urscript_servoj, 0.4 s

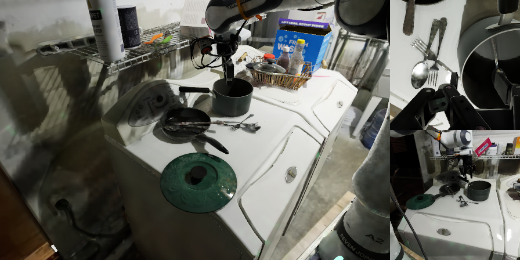R joints -13 16 6 -94 -10 106 121, 623 -110 170, -7 -13 -99, 83 -55 1, 47. Camera 14 523 541, 65 -49 -58, -60 -80 1
servoj([-0.2210, 0.2810, 0.1113, -1.6379, -0.1779, 1.8586, 2.1184])
rq_move(111)

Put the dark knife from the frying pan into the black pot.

servoj([-0.1964, 0.1154, 0.1338, -1.8930, -0.0605, 1.9848, 2.3043])
rq_move(127)
